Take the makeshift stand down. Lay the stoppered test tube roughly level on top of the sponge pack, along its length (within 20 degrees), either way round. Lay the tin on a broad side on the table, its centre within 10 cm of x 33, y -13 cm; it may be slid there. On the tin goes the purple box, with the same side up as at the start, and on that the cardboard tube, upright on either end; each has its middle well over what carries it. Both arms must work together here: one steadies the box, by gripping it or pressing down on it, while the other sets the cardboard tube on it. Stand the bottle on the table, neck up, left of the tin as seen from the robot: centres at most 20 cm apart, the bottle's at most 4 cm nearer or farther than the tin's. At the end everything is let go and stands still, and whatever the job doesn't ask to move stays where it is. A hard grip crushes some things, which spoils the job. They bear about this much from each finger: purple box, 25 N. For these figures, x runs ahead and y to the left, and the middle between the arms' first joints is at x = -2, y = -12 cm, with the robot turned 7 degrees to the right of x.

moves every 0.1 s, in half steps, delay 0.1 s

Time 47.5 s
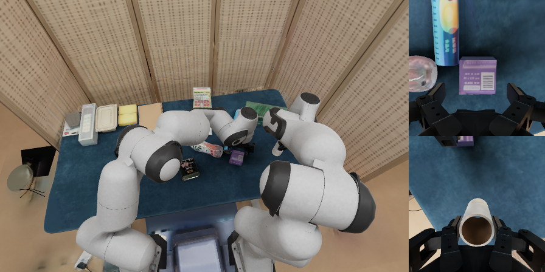C559 R597735379500600499531501595042e559615283 L549761382501600499596499472085e463643322

hold
L500512500
L502524500
L504542499
L506546501
L504532501
L502524502
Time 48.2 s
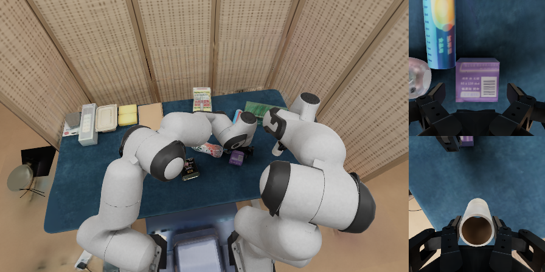C559 R597735379500600499531501595042e559615283 L549769382500600499596500472085e465646324

L500520502
L500524500
L502520500
L502512502
L502512502
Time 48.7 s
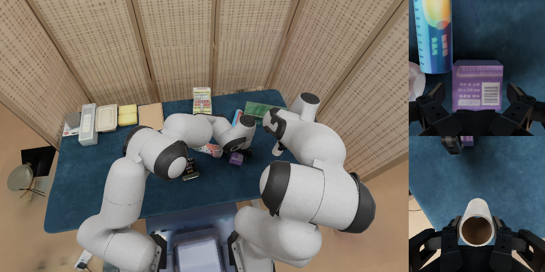C559 R597735379500600499531501595042e559615283 L549775382500600499596500472085e467649325

L502516500
L502516500
L502510502
L500504502
hold
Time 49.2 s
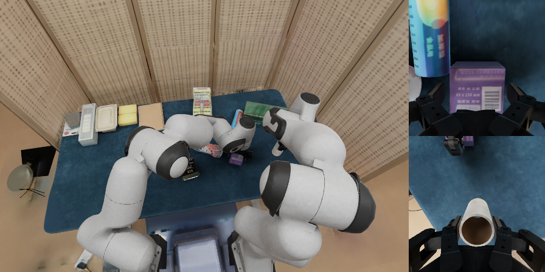C559 R597735379500600499531501595042e559615283 L549778382500600499596500472085e468650326

hold
hold
L502500500502500500477
L500500500500500500477
L500500500500500500481
L498500500500500500490
